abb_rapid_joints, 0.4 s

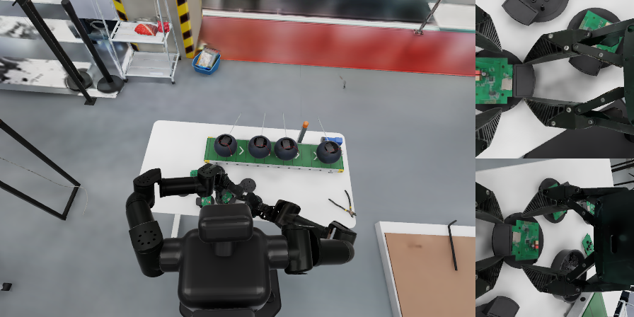R joints -12 -53 58 -114 -33 16 0, 347 -31 15, 45 68 -57, 83 -55 0, 43. L joints -68 27 -98 -101 -5 39 -62, 372 3 16, -7 -15 -99, -82 58 -3, 71. Camera -147 -27 1395, 48 -2 -88, -2 -100 1
T_ROB_R: MoveAbsJ [-12.5,-52.7,58.2,-114.0,-33.3,16.4,-0.1], vmax, fine, tool0;
T_ROB_R: g_MoveTo 43.3;
T_ROB_L: MoveAbsJ [-67.6,26.6,-98.2,-101.1,-4.9,39.1,-61.8], vmax, fine, tool0;
T_ROB_L: g_MoveTo 71.5;

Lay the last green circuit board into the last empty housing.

T_ROB_R: MoveAbsJ [-12.5,-53.2,58.1,-114.5,-33.6,16.5,-0.1], vmax, fine, tool0;
T_ROB_R: g_MoveTo 55.7;
T_ROB_L: MoveAbsJ [-69.6,28.9,-96.6,-103.7,-3.8,41.7,-63.8], vmax, fine, tool0;
T_ROB_L: g_MoveTo 71.4;
